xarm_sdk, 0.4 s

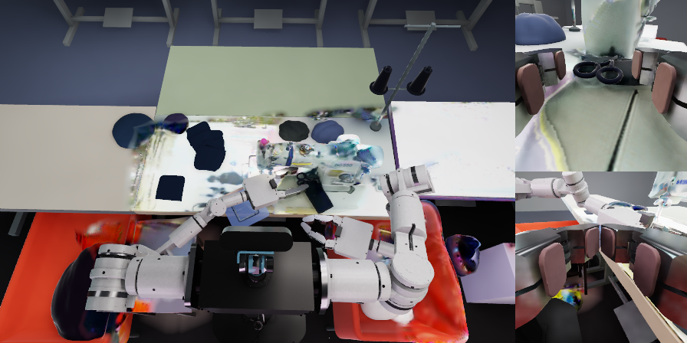R 289 -187 102, 36 92 -17, 93 -36 0, 17. L 538 -197 30, 40 -90 -15, -91 -41 3, 99. Camera -129 -10 1393, 46 2 -89, 2 -100 -1
right.set_servo_cartesian([288.8, -187.0, 102.4, -179.7, -80.3, 68.5])
right.set_gripper_position(143)
left.set_servo_cartesian([537.7, -197.3, 30.2, 169.1, -81.3, -55.0])
left.set_gripper_position(823)

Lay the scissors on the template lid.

left.set_servo_cartesian([538.0, -199.5, 28.5, 169.1, -81.4, -54.9])
left.set_gripper_position(805)
